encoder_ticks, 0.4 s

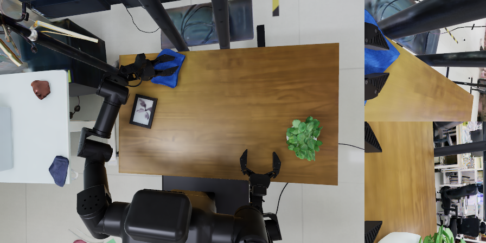R joints 74 -16 -1 -122 -12 -29 -12, 198 -303 46, 94 -6 -34, -6 -100 0, 108. L joints -40 33 -39 -71 18 20 -51, 585 91 41, 33 -74 -59, -91 -41 0, 41. Camera 310 -182 1126, 0 21 -98, 1 -98 -21
2891,1869,2042,655,1917,1720,1915,108,1591,2420,1603,1244,2255,2279,1468,41

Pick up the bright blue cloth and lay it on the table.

2898,1881,2028,710,1831,1647,1788,108,1591,2303,1594,1236,2209,2335,1529,40
